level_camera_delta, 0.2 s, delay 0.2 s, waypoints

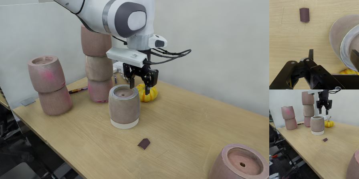R 19 353 571, 0 100 -1, -79 1 61, 68. Camera 556, 0 52 85, 100 0 0

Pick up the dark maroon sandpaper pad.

R513527424501496501499
